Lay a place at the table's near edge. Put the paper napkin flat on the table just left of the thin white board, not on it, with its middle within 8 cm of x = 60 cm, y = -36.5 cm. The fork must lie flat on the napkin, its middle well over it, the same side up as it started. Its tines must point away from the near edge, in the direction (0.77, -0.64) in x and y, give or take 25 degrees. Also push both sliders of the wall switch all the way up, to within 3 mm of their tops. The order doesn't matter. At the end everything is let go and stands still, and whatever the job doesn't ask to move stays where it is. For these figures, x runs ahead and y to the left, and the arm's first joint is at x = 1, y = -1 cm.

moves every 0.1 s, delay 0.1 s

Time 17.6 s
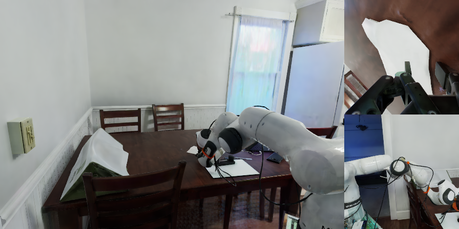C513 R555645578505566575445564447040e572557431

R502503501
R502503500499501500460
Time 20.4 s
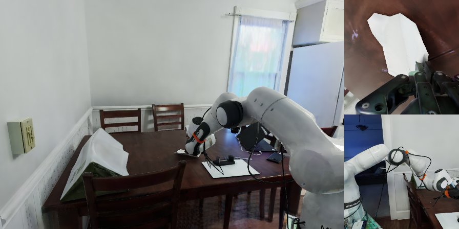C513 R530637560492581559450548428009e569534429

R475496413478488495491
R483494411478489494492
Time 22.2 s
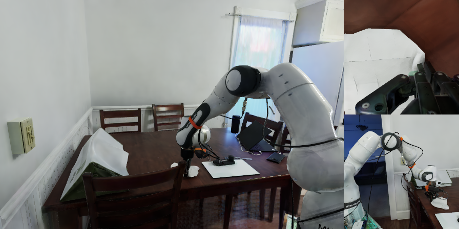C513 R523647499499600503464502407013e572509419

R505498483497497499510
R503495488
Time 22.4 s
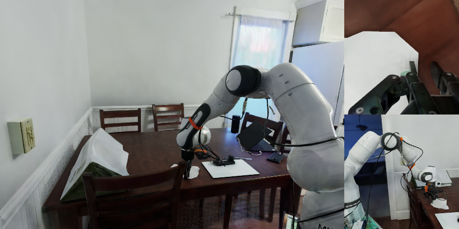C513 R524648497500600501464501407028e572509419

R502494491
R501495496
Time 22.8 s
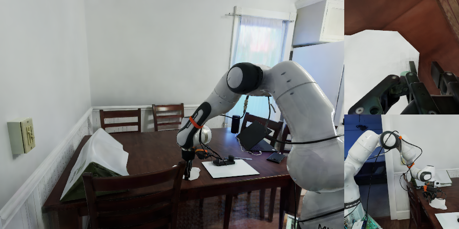C513 R524647494500600500466500406028e573506418

R500501502
R499502502
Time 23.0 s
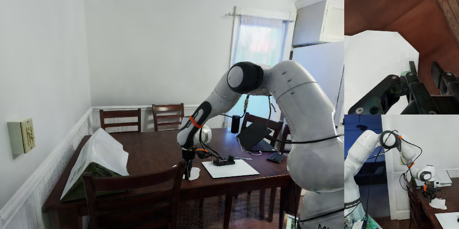C513 R525646494500600500466500406028e573506418

R499502502
R498502502
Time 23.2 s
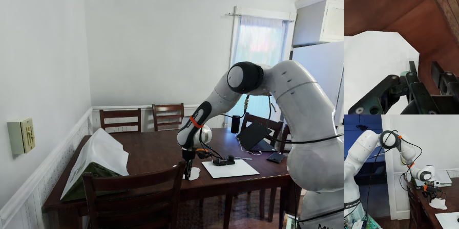C513 R525646494500600500466500406028e573506418

R498502502
R498502502
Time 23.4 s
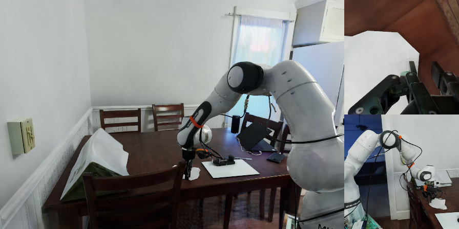C513 R525646494500600500466500406028e573506418

R498502502
R498502502
R499502502
R499502502
R499502502
R499501502
R499501502
R499501502
R499500502
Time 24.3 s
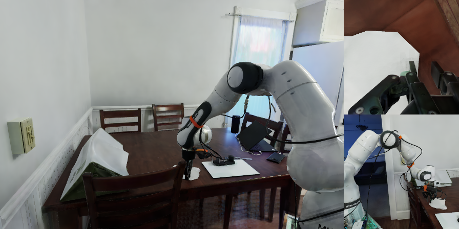C513 R525647494500600500466500406028e573506418

R499500502
hold
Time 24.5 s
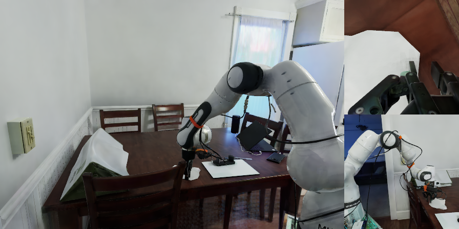C513 R525647494500600500466500406028e573506418

hold
hold
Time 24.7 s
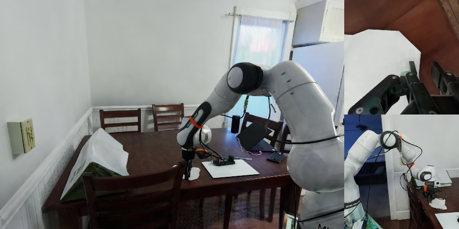C513 R524647495500600500466500406028e573506418

hold
R501488500
R503476501501500500500
R514456508504497502500
R526439513507495503500
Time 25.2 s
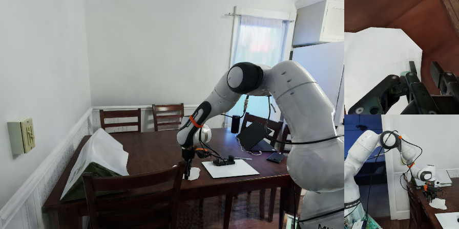C513 R524645496499600501466501406028e573506418

R547438521509493505500
R563443525511492505500
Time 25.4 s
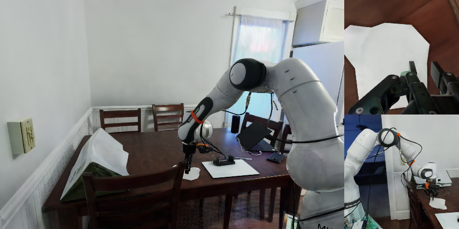C513 R526637500498600505468504405028e576502416

R574461529511491506500
R577476531511492505500
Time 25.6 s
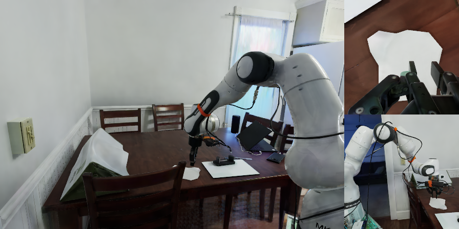C513 R538627508494599511473509404028e583497414

R575487532511491505500
R572492534511491506500
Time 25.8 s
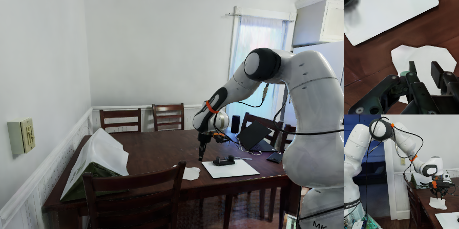C513 R547625513492599515475512404028e587495414

R569494536511491506500
R568495539512491506500
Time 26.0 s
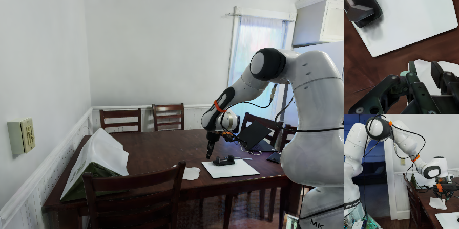C513 R559624519489597519478517404028e593495415

R567497543512491506500
R566499547512491506500
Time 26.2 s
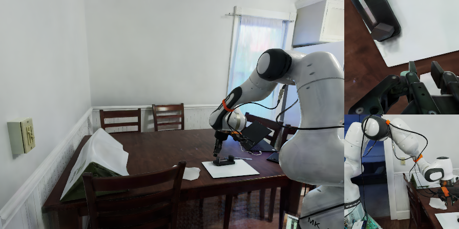C513 R570623525485596524482521404028e600496416

R565502550513491507500
R565504553513491507500
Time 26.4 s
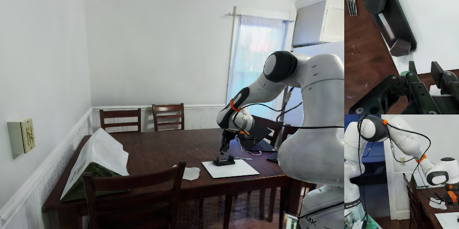C513 R581623531482594528485525404028e608499417

R565508554513491507500
R565511556514491507500
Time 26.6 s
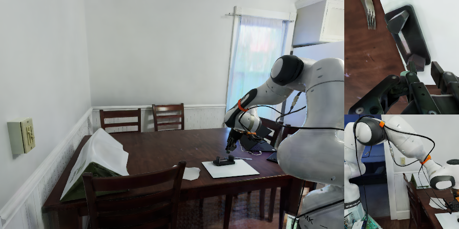C513 R592623538478592532488530405028e615503419

R561514554513492507500
R557516552512492507500
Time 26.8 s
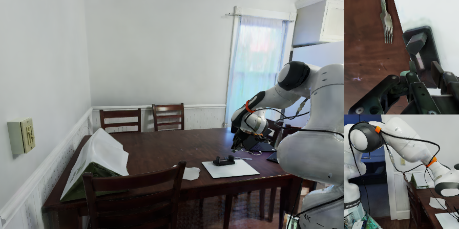C513 R603624545474589537491536407028e623509421

R547516545510493507500
R538514539508493506500
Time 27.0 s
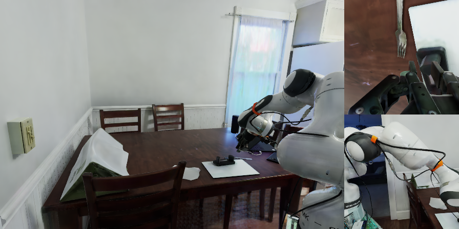C513 R613627551471587541493541409028e630517422

R525509531506495505500
R515505524505496504500
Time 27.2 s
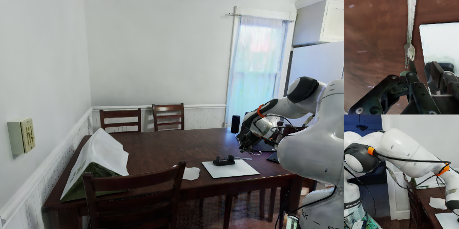C513 R619629556468584543494544410028e634524423

R504502516503497502500
R498499510502497502500
